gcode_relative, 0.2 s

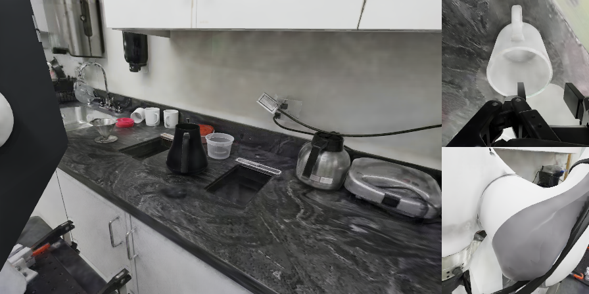R 354 604 119, 22 23 -95, -74 68 -1, 48. Camera 16 -470 380, 79 49 -38, 55 -83 7

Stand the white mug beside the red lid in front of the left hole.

G91 G1 X0.0 Y-0.2 Z-8.7 A0.0 B0.0 C-0.2 S47.9
